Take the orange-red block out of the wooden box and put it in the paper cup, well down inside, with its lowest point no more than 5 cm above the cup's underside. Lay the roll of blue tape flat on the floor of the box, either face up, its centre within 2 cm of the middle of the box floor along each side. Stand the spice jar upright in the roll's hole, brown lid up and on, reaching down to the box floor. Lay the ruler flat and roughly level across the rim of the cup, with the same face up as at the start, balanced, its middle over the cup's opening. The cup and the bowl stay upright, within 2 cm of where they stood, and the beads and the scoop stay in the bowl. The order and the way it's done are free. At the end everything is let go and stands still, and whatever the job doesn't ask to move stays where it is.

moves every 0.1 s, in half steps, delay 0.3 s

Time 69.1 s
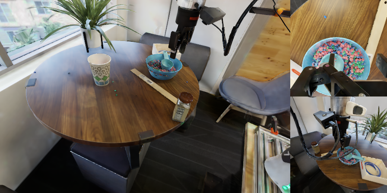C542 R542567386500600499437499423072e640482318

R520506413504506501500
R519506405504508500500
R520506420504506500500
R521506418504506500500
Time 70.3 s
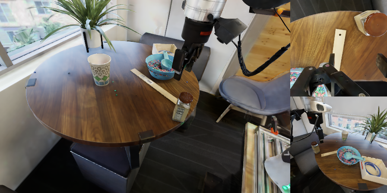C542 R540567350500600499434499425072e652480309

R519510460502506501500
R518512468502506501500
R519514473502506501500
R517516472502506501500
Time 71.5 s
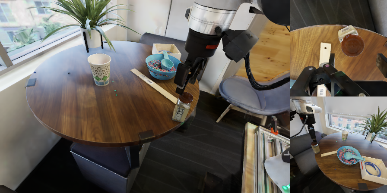C542 R540569337501600500434500425072e654479307

R519508490
R519508490
R516506491
R512502496
R508500501
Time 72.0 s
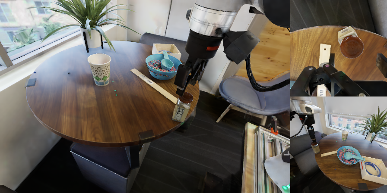C542 R541570336501600500433500426072e655479307

R503500503
R500500506
R498502506
R497502503
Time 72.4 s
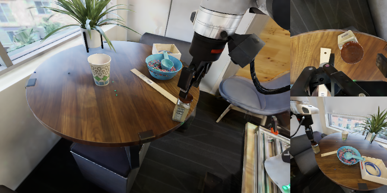C542 R543570335500600500432500427072e657479306

R496502500
R496502500
R496502500
R497502501
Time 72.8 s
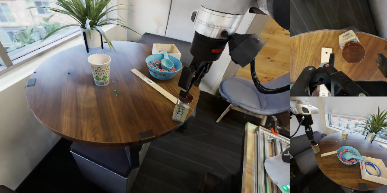C542 R543570335500600500432500427072e658479306

R497502501
R497502501
R497502501
R497500501
hold
R497498501
R497498501
R497498501
R499508502
R500516500
R502522501
R504522500
R506522500
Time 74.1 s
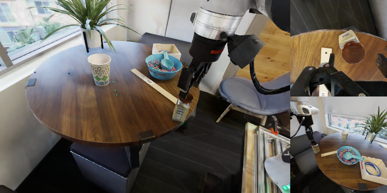C542 R543571335500600500432500427072e657479307

R507522498
R507524498
R507524498
R507522498
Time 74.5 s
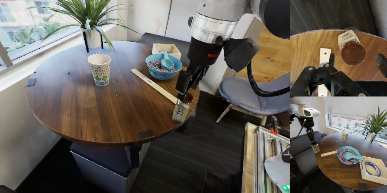C542 R542573335500600500432500427072e656479307

R509516499
R509512499
R509508499
R509506499
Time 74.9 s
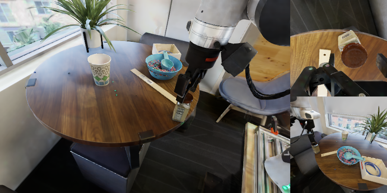C542 R542576335500600500432500427072e655479307

R509506499
R509506499
R506504500
R506502500
R506498500
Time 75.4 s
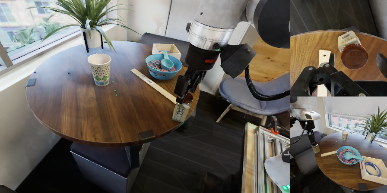C542 R542577335500600500432500427072e655479307

R504496500
R504496501
R504496501
hold
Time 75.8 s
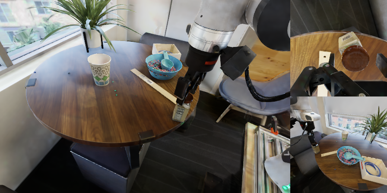C542 R543577335501600500432500427072e655479307

hold
hold
hold
hold
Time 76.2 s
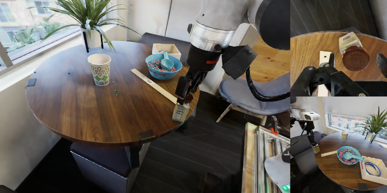C542 R543577335500600500432500427072e656479307

hold
R498500499500500500460
R498500499500500500460
R498500499500500500460
R498500499500500500460
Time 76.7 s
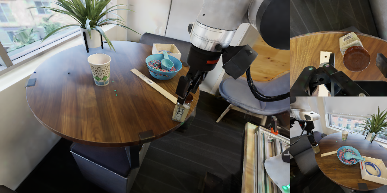C542 R543577335500600500432500427069e656479307

R498500499500500500460
R498500499500500500460
R498500499500500500460
R498500499500500500460
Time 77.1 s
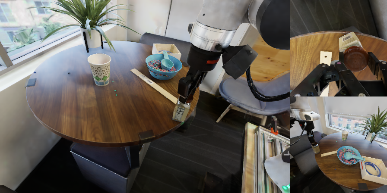C542 R543577335500600500432500427044e656479307

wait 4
R499480502
R500460504
R502434533
R507412560
R514410580
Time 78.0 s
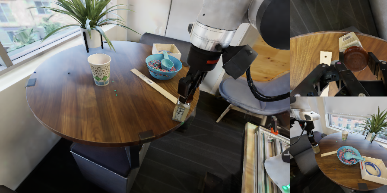C542 R543576336500600500432500427044e656479307

R517420590497498497490
R517432590
R513452563498496495490
R510458564498496495490
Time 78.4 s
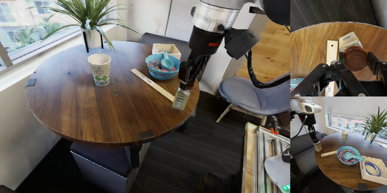C542 R543566345498600501430499429044e657479307

R507460567496496494490
R507458582496496494490
R505466566497496492490
R503466570497496492490
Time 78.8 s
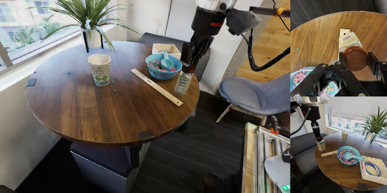C542 R545560355497600502429499430044e657479308

R502466574497496492490
R504460585496496494490
R503466570498494495490
R503466572496494494490
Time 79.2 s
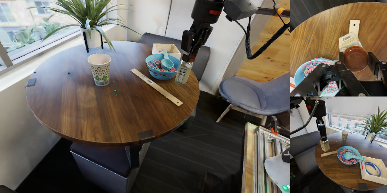C542 R546555368498600501428499431044e654480311

R502466574496494494490
R502462584496496494490
R500468566496496494490
R499468570495496496490
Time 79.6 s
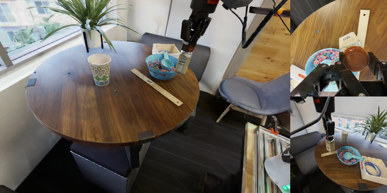C542 R547552377498600502428500431044e651480313

R496466571495496496490
R497462582493496495490
R495468562493496495490
R492470566493494497490
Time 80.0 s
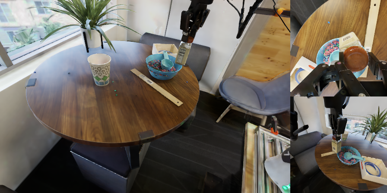C542 R548548389498600503427501432044e646481316

R490470571493494497490
R490466582493496497490
R490472565493496497490
R489472569493496497490
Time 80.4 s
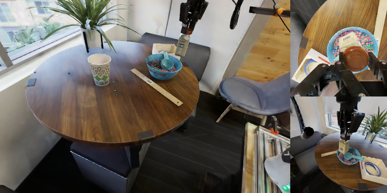C542 R548544401499600503426501432044e640483321

R486472572494494498490
R486470582494494500490
R487474563494494500490
R486480570494494498490
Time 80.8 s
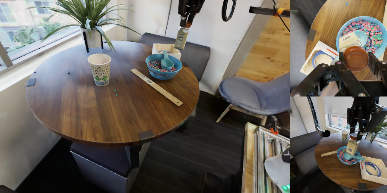C542 R549542411500600503426501433044e634485325

R482482575494494498490
R480482587494494498490
R481486568494494498490
R480500569498494499490
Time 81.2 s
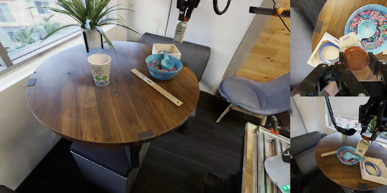C542 R548540422499600502425501434044e628490332

R477512572500494500490
R476518574499494502490
R477538566499494502490
R478556558498494499490
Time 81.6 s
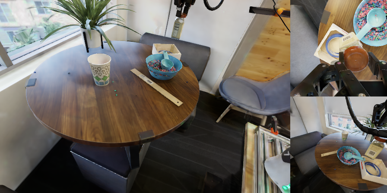C542 R547540434499600502424501435044e621497341

R476568546498494499490
R473570537498494499490
R473566526498492499490
R476556519497492501490
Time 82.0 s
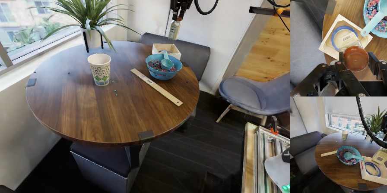C542 R547549443500600501423501436044e617504348

R478544513499492502490
R479532509499494504490
R483516504499494504490
R485514499499494504490
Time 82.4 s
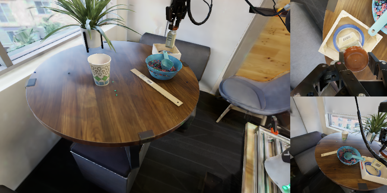C542 R545561447502600500423501436044e615509351

R488512498499494504490
R486514497499492504490
R487516495499492504490
R488518493499492504490
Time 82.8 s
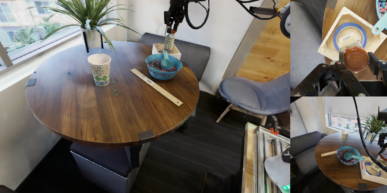C542 R545563448502600500423501436044e614510352

R488518493499492504490
R486516491499492504490
R487508489499492504490
R487502489499494504490
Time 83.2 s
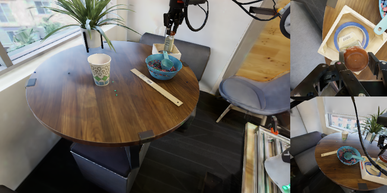C542 R545566449502600500423501436044e614510352

R488496487499494504490
R486494486499494504490
R486494486499492504490
R486494486499492504490
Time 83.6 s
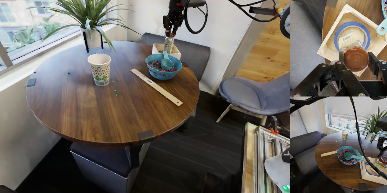C542 R545568449502600500423501436044e614510352

R492494488499494502490
R497494492
R501494496
R505496498
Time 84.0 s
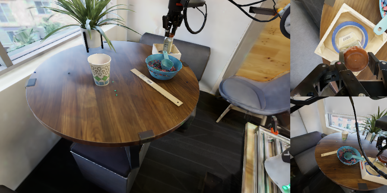C542 R543568448500600500424500434044e614510352

R505498498
R504500500
hold
hold
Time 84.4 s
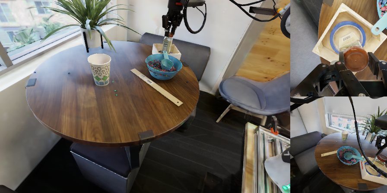C542 R543567448500600500425500434044e614510351

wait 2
R500514500
R499526502
R499534502
R500526500
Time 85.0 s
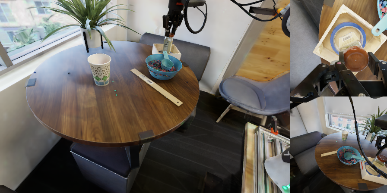C542 R543567447500600500425500434044e614510351

R500522500
R500518500
R500518500
R500518500
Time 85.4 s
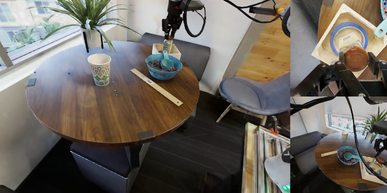C542 R543572448500600500425500434044e613509351

R500518500
R500516500
R500510500
R500504500
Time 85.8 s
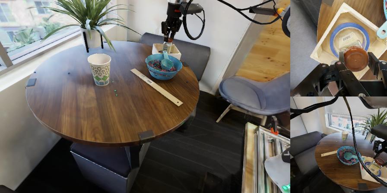C542 R543575448501600500425500434044e613509351

hold
hold
R500502500500500500518
R500502500500500500518
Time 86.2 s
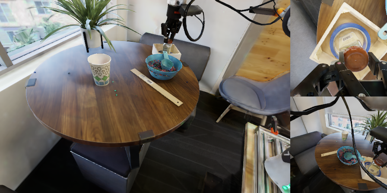C542 R543576448500600500425500434044e613509351

R500502500500500500518
R500502500500500500513
hold
hold
